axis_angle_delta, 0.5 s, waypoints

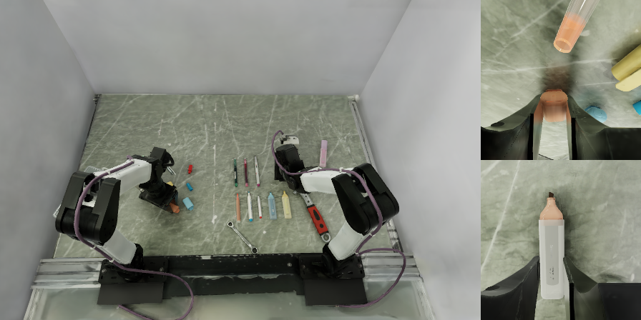R 347 -182 22, 71 1 -71, 2 -100 0, 23. L 211 215 17, -1 0 -100, 89 -46 -1, 23. Camera -179 18 968, 52 -4 -85, -3 -100 3

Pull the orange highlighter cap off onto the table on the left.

right gripper: 0.0
left position: 0.0 0.3 -0.2; rotation: -0.11 -0.21 -0.97 0.5; gripper: 0.0
